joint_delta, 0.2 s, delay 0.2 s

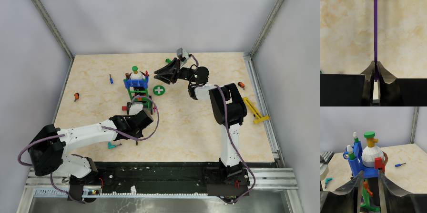R joints 20 121 71 83 -63 37, 414 -1 241, 8 96 26, 99 -5 -13, 23. L joints -57 81 47 -35 -28 -48, 204 103 63, 56 -1 -83, -6 -100 -2, 5. Camera -158 -46 946, 49 4 -87, 1 -100 -4

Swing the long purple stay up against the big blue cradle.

R500500500500500500499 L500502491495529501495
